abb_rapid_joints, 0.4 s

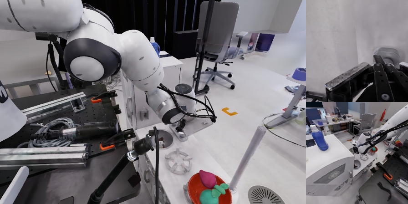R joints -11 97 17 -59 -24 170 -83, 709 62 63, 29 15 -94, -96 1 -29, 0. Camera 301 -487 701, 29 78 -55, 94 -34 0
MoveAbsJ [-10.6,96.6,17.0,-59.3,-23.6,169.6,-83.1], vmax, fine, tool0;
g_MoveTo 0.4;

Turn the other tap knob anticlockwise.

MoveAbsJ [-7.2,99.9,16.7,-51.9,-18.6,166.3,-86.2], vmax, fine, tool0;
g_MoveTo 0.0;
